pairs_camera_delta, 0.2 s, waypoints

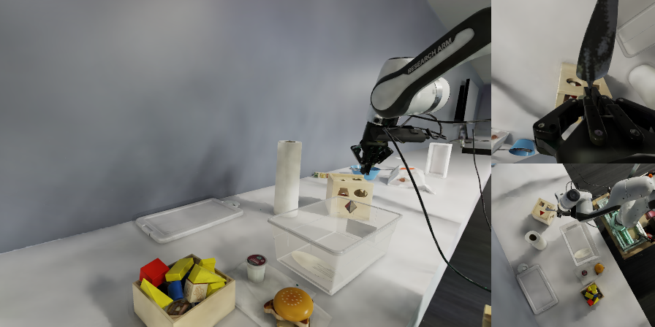R 401 21 799, -4 86 50, -100 -3 -2, 9. Camera 359, 3 -98 -19

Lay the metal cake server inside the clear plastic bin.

position x=-20 y=+8 z=-29 rotation rx=+1.2 ry=+7.6 rz=+0.8 grip=-9
